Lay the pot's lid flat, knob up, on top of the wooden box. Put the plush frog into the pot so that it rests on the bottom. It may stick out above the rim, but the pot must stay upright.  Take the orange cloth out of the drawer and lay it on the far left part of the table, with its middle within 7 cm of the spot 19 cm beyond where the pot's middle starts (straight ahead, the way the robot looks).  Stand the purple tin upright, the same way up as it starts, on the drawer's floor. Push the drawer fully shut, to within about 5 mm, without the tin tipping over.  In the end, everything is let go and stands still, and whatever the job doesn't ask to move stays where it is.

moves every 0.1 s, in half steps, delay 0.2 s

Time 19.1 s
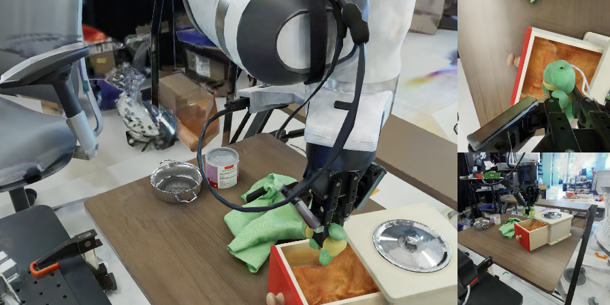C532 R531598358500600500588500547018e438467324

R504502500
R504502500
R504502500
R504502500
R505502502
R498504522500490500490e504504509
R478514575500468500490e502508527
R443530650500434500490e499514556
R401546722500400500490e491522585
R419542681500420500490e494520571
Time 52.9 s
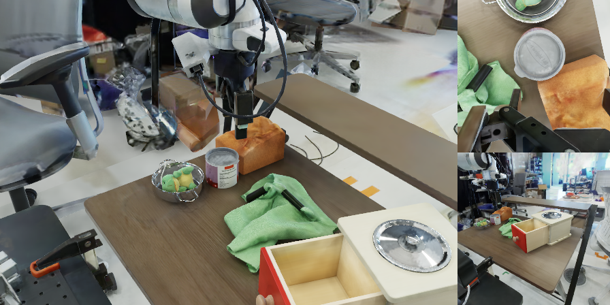C532 R504612446501600500475500597088e436491364

R466486464500522500500
R464486465500522500500
R465486466501520502500
R469486471499516503500
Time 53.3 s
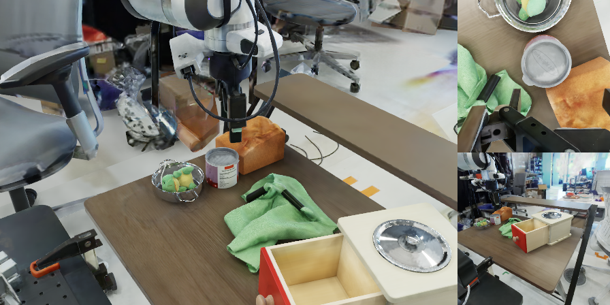C532 R502612443501600500483500599088e435489363

R473486476499512503500
R477486481499510503500
R478486483501510502500
R478486483501508502500
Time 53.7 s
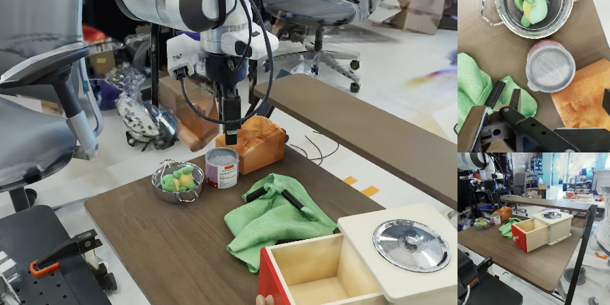C532 R501611442501600500487500599088e433487362

R481488484501506502500
R484492487
R491496493
R497500497
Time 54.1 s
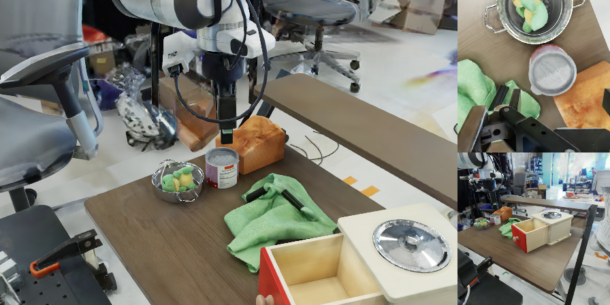C532 R499610440500600500490500599088e432485361

hold
R503504503
R503504503
R504504505
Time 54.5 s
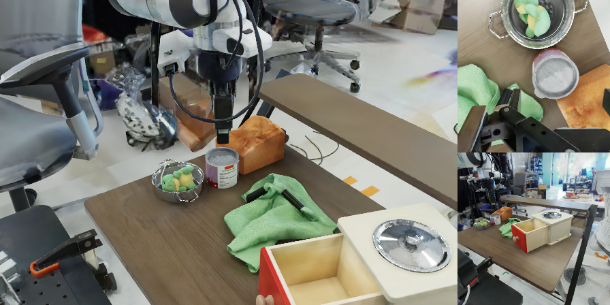C532 R497609439500600500491500600088e431483360

R504504505
R504504505
R504504505
R504504505
R504504505
R504534505
R504562505
R504562505
R504564505
R503560507
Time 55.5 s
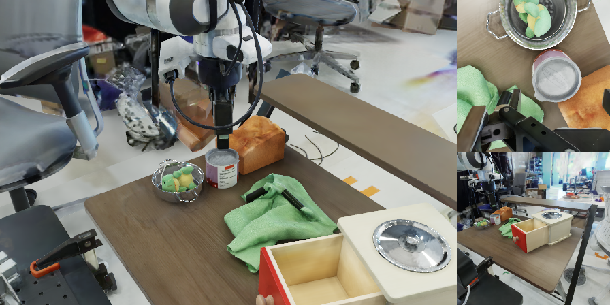C532 R497614439500600500491500600088e432485362

R503550507
R503546507
R503530507
R504514509
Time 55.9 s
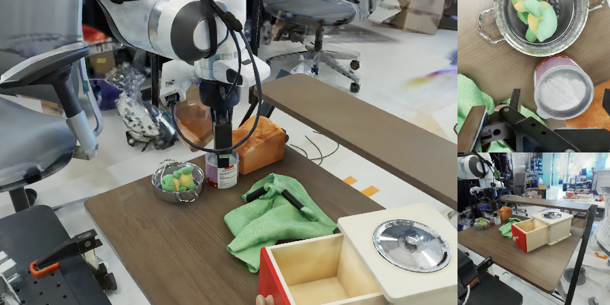C532 R498623439500600500491500600088e434490364

R502504510
R501498508
R500498506
R500500504
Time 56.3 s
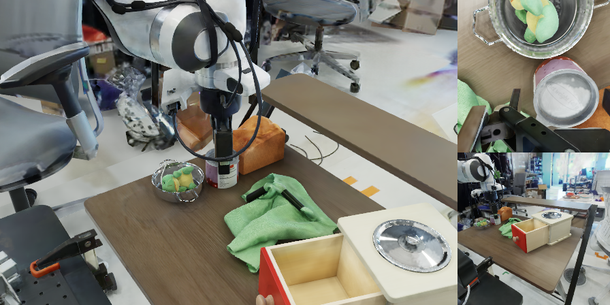C532 R498626439501600500491500600088e434492366

R499500503501498502460
R499500503499498503460
R498500501499500503460
R499500498499500503470
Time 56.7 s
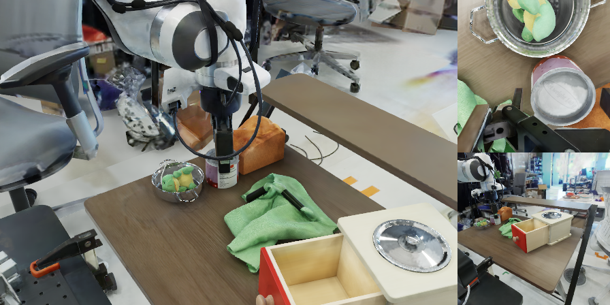C532 R498625440501600500491500600079e435492366

R499478496498500501479
R498454494498498501479
R496418495498498501479
R494386491
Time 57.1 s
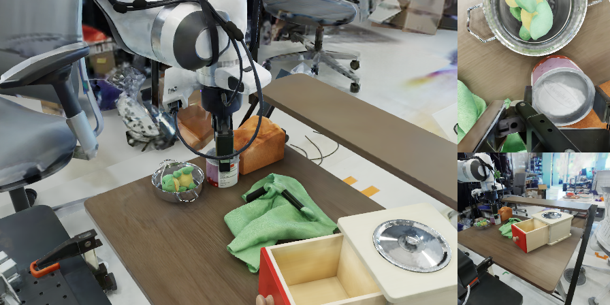C532 R498625440501600501491499600065e435492365

R493366488
R491358484
R490376480
R491398478
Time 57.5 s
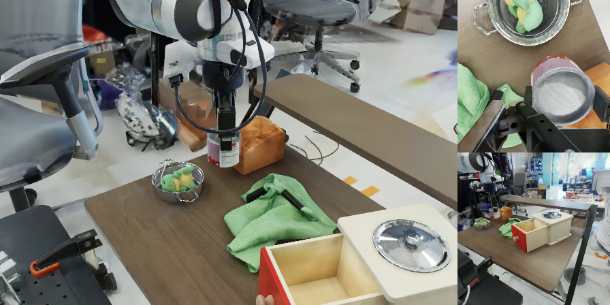C532 R499612442500600502491498600065e433487362

R490436476494500500490
R492466475493500498490
R495486476493500498490
R495494476493500498490
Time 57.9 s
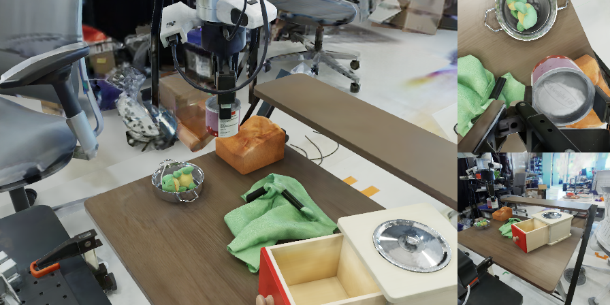C532 R499598443499600503491497600065e430480358

R496494478495500498490
R497494477495500498490
R496492480
R496492484
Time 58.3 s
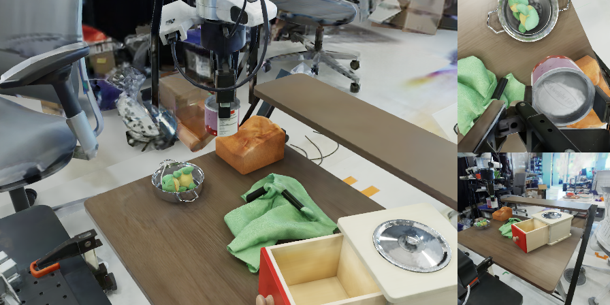C532 R498598442499600502491498600065e430480358

R494490491
R494492496
R496496500
hold
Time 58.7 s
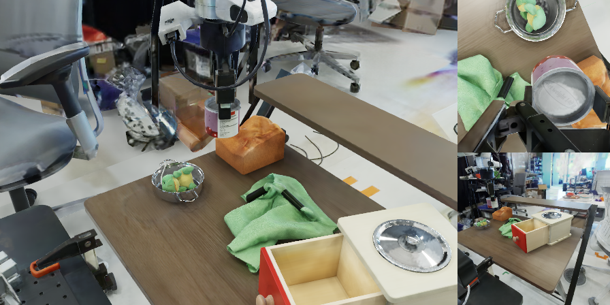C532 R498597440499600500490500599065e429479357

hold
R503504501
R503502501
R503502503
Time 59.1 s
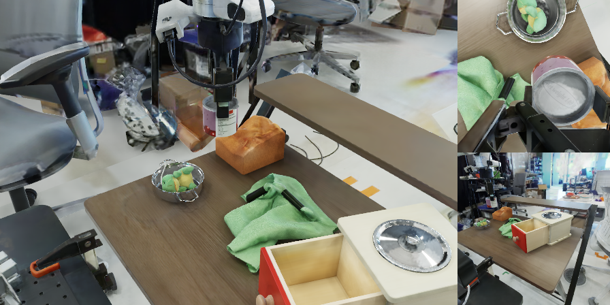C532 R498596439500600500490500600065e428478357

R503502503
R503502503
R503502503
R503502503
R516502487e507500495
R551502439500496500490e518492476
R597504369500492500490e534480445
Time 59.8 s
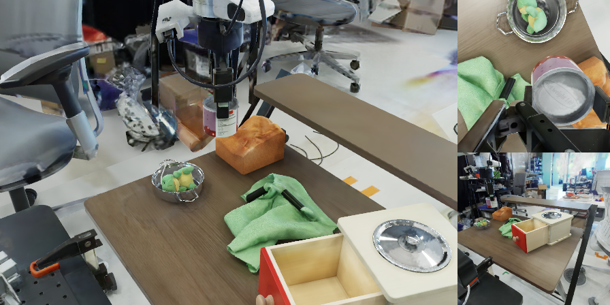C532 R498596439500600500491500600065e429478356

R635504292503486501490e546466411
R606498327504488500490e537468421
R600494292506486500490e529458400
R583492269506480500490e518452388
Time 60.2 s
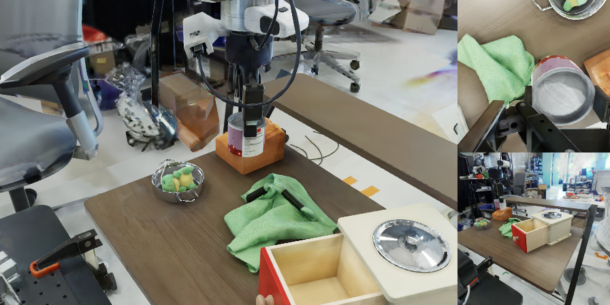C532 R512598420499600497490503599065e433477351

R569494236506476500490e509448376
R542492303508482499490e498458404
R525492314507482497490e488460410
R506490351507482495490e481464426
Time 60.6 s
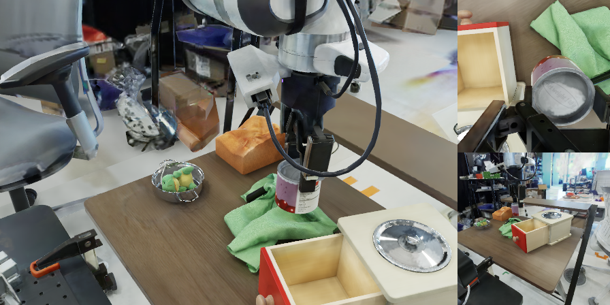C532 R528598383498600497484503599065e439472337

R496492387507482495490e479470442
R495492433505486496490e482478460
R495492476505490496490
R495492504504492494490
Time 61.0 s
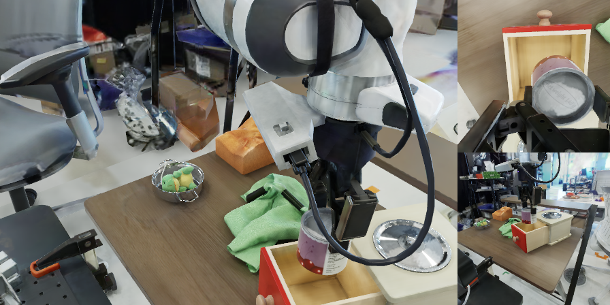C532 R531598358497600498479502598065e438468326

R497494514504492494490
R500494511504494494490
R502494506504494494490
R503494501505496496490
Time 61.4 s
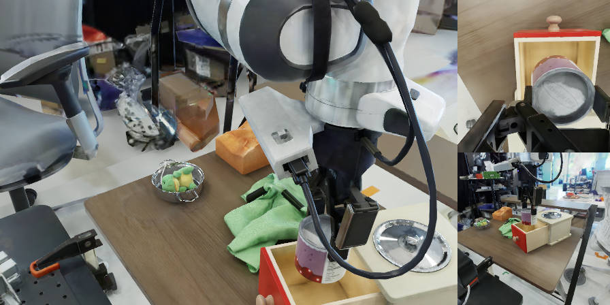C532 R530598356498600498477501597065e437467324

R503496497
R501498497
hold
hold
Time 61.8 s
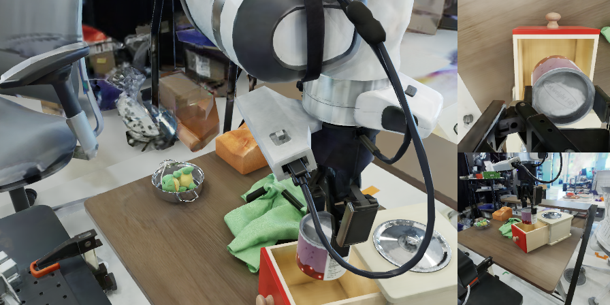C532 R531597357500600499476501597065e437467324

R500502504
hold
hold
hold
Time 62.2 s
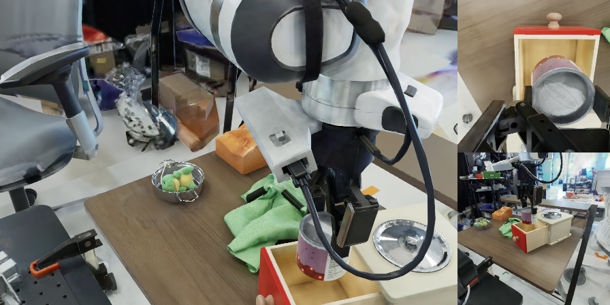C532 R530597357500600500475500597065e437467323

R501524502
R501548502
R503570501
R504586500
R505592502
R507592502
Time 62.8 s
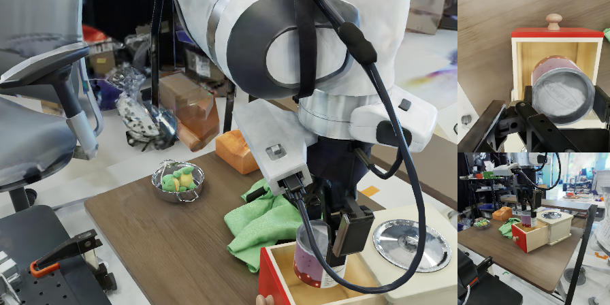C532 R530602357500600500475500597065e439468324

R507578502
R510566503
R512552502
R512546504
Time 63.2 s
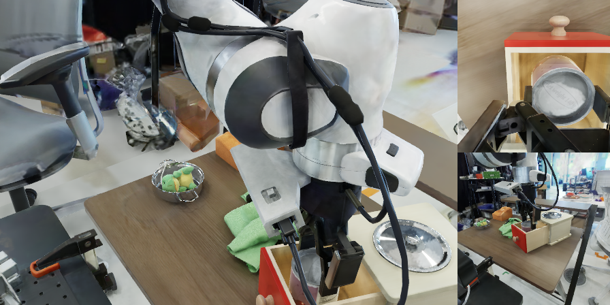C532 R529614356500600500475500597065e444473326

R514532503
R514522503
R515514505
R515510505
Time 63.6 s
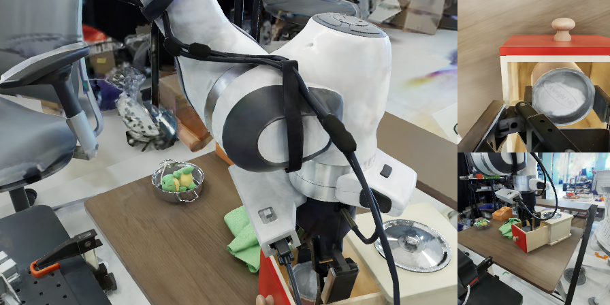C532 R529619356500600500475500597065e447475327

R515510505498500501514
R514510503498500501507
R510510503498500501507
R507508502
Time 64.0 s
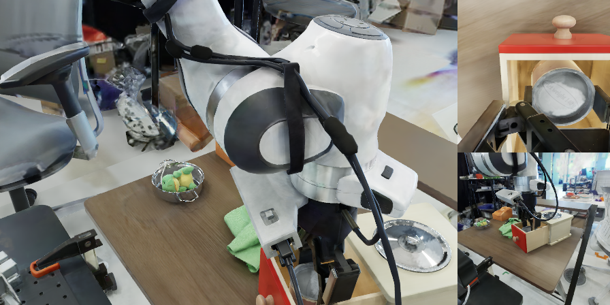C532 R530620357500600500476500597068e447476327

R502474499
R499438498
R495410498
R490392496
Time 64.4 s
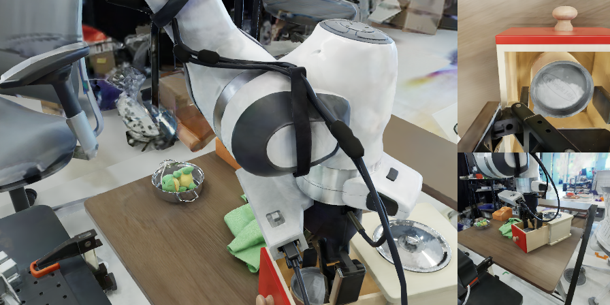C532 R531620357501600501476500597071e448476327

R483412494
R480440493
R476470493
R475488491
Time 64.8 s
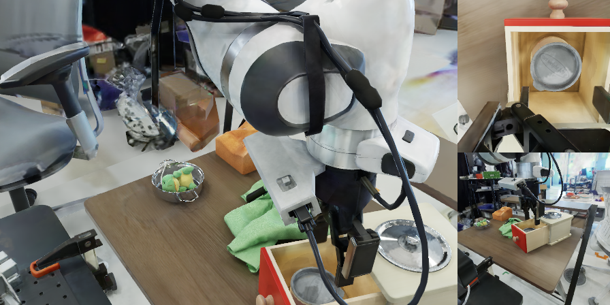C532 R534609358502600501476500597071e444472326

R475494491
R476492493
R480490493
R485488495
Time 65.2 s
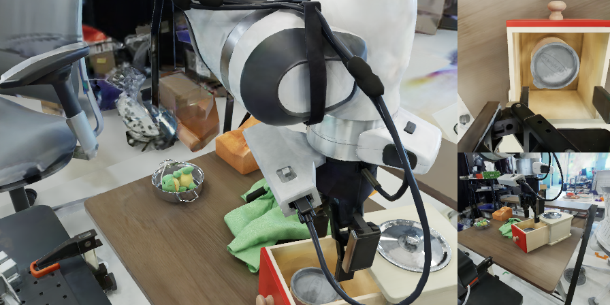C532 R533607358501600501476500597071e443471325

R490490496
R494494496
hold
hold
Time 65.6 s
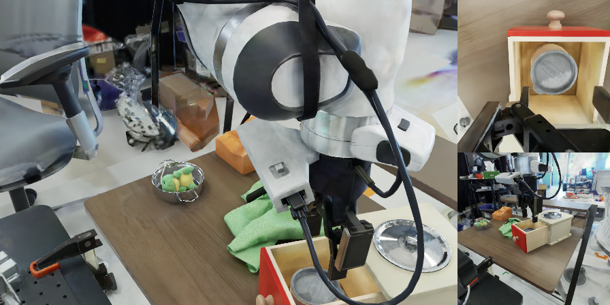C532 R531606357500600500475500597071e441470325

R504502500
R504502500
R504502500
R504502500
R505502502
R505502502
R505502502
R505502502
R476502494502500495460
R447502487503500490460
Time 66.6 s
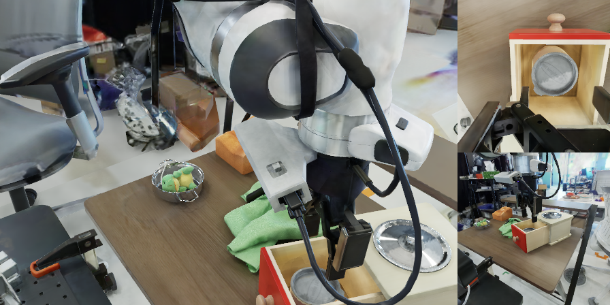C532 R530606357500600500475500597071e440469325

R429502483503500486460
R409496478505500481460
R399490473505500479460
R396486472505500479462
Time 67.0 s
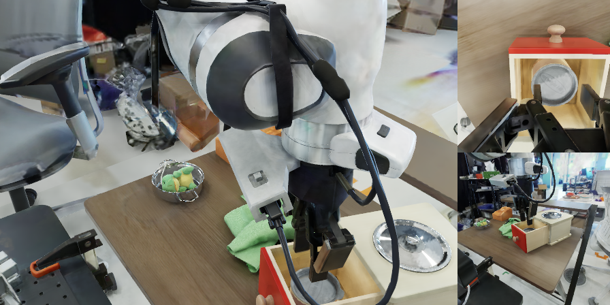C532 R525607356502600500475500597043e438468324

R396496470506500478472
R398508472507500476482
R410514473507502476491
R434538481508502477500
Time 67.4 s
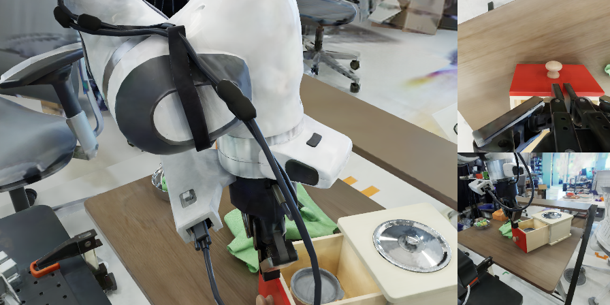C532 R512608352511599502475501597004e430463322

R460556490508500477500
R480570497507500480500
R501572504506500483500
R516568509505500485500
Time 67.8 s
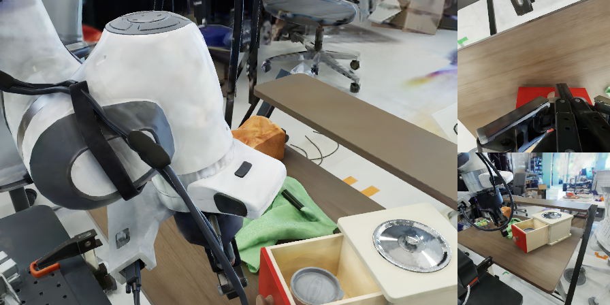C532 R503614349521598505475501597000e429462323

R534548510504500490500
R548528511503500492500
R557512514502500495500
R560502515
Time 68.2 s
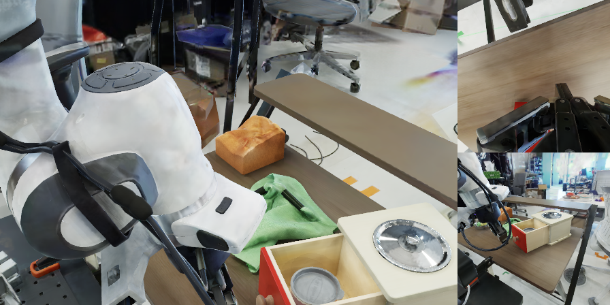C532 R502624350526596506475501597000e436468330

R562502516
R564504515
R571504517
R574504518
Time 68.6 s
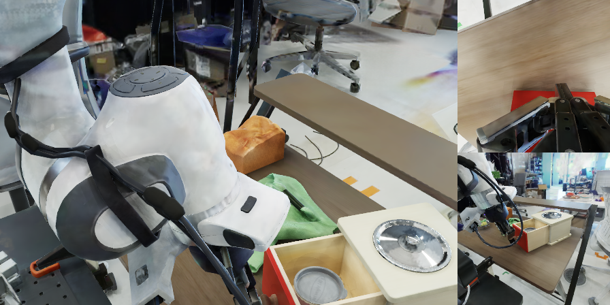C532 R510624352529596507475501597000e440471331

R576506519
R576506519
R576508519
R576508519
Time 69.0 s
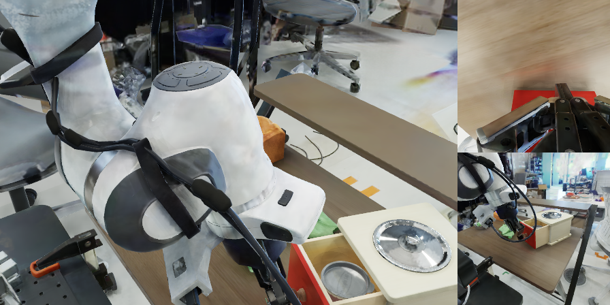C532 R520624354529596507476501597000e443473330

R569508518
R564508515
R553508513
R545508510
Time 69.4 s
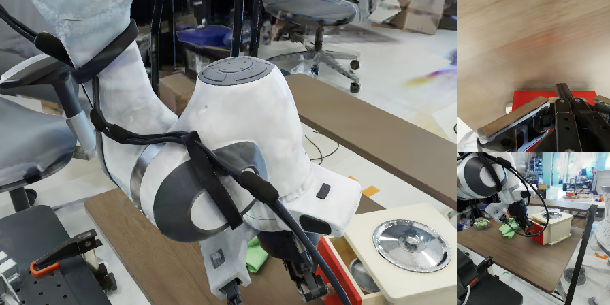C532 R530623357529596507477500597000e447476329

R540508510
R538508509
R528508506
R519508503
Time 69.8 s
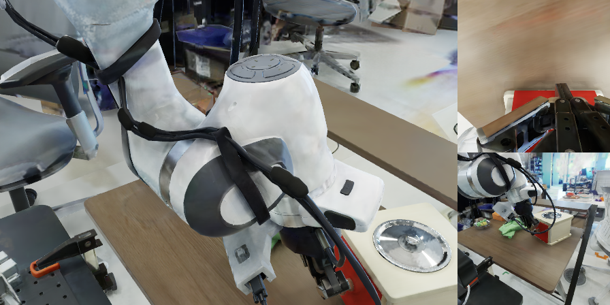C532 R536624358529595506477500597000e449478329

R512508502
R509506501
R478496494499498509540
R449484486497498519540
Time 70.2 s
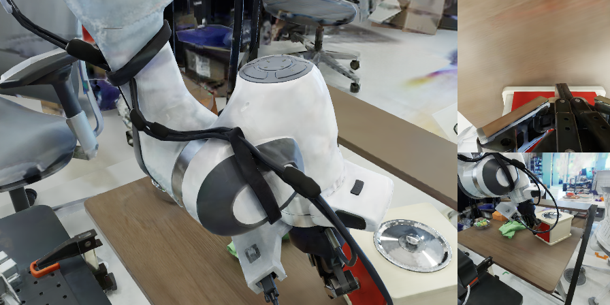C532 R538624359529596507476500597000e451479328

R428476481494500524540
R424436481493500531540
R419400480492500535540
R426382482492500533540
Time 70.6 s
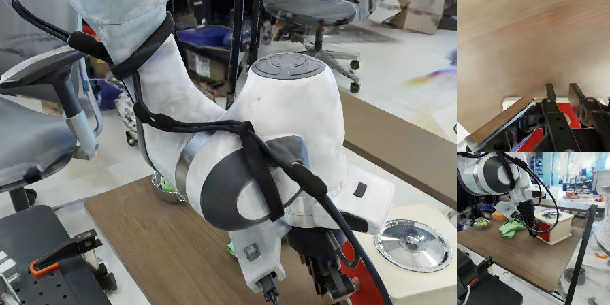C532 R534625357520598505475500597027e450478325

R435378483493500531540
R451414489495502521538
R465452494498502512528
R475484497500502506519
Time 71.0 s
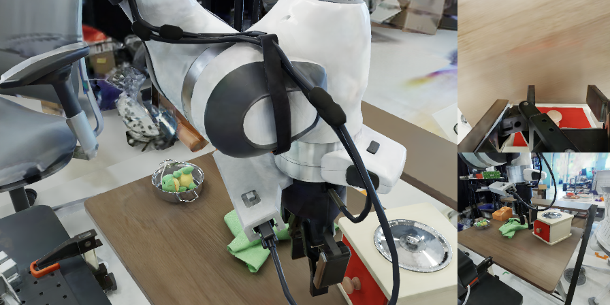C532 R526610355504600500475501597064e442469320

R480500497501502504510
R482502498
R482502498
R485502500
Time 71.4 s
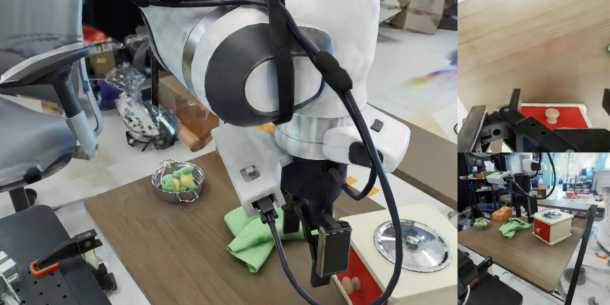C532 R524606355501600499475501597088e438467320

R488498498
R494496500
R496494500
R498494501
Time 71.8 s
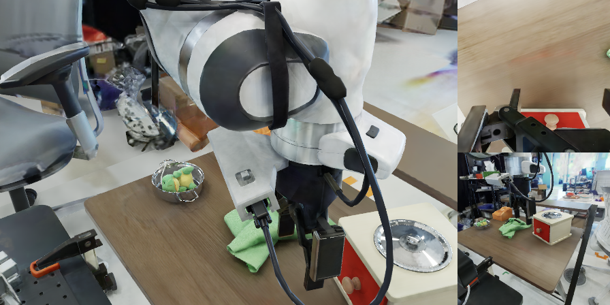C532 R522607355499600500476500597088e438467320

R500494500
hold
hold
hold
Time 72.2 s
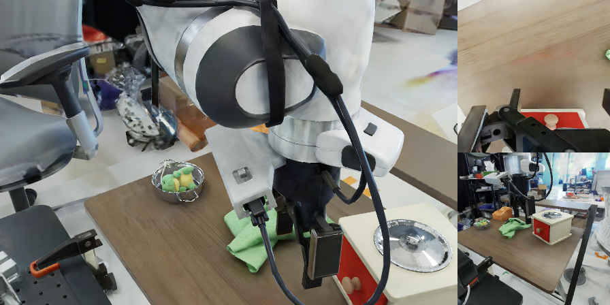C532 R522606355500600500476500597088e437466320

hold
hold
hold
hold
